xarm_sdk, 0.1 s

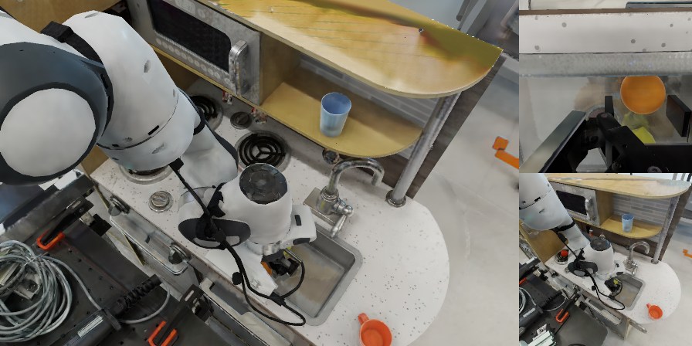R 534 -130 -33, 1 0 -100, -4 100 0, 54. Camera 269 -331 849, 42 34 -84, 64 -77 0
arm.set_servo_cartesian([533.9, -129.8, -32.6, -179.7, 0.7, -177.5])
arm.set_gripper_position(525)

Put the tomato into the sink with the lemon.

arm.set_servo_cartesian([543.9, -101.3, 36.2, -180.3, 4.3, -179.3])
arm.set_gripper_position(527)
